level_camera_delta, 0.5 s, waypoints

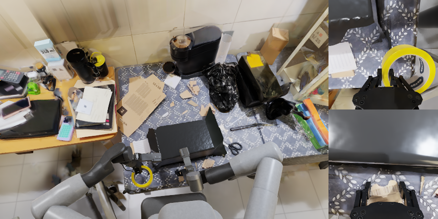R 82 1237 234, -12 91 39, 96 2 27, 59. L -137 1145 228, 20 98 1, 9 -1 -100, 15. Camera 1250, -2 90 44, 100 2 0

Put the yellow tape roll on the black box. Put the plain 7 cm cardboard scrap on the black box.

R554472508484490496514 L545407560501500500485
